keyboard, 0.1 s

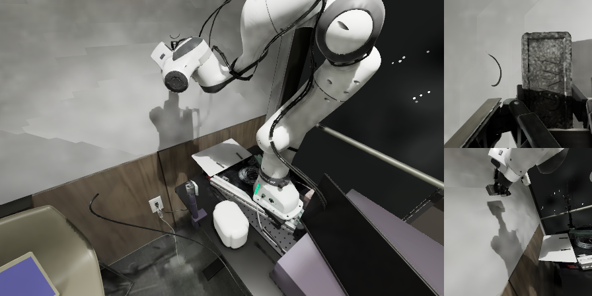R -200 171 887, -19 -2 98, -3 100 1, 50. Camera 732, 0 61 79, 100 0 0

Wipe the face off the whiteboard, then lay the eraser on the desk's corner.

> a2 r3 w10 x40
